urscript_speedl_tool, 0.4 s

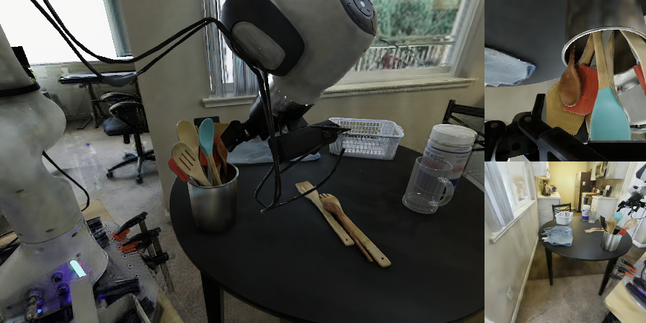R -1 231 526, -37 72 58, -83 2 -56, 87. Camera 505, -2 47 88, 100 3 0

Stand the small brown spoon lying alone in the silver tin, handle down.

speedl(in_tool([0.002, -0.001, 0.001, 0.00, 0.00, 0.00]), a=5)
rq_move(1)
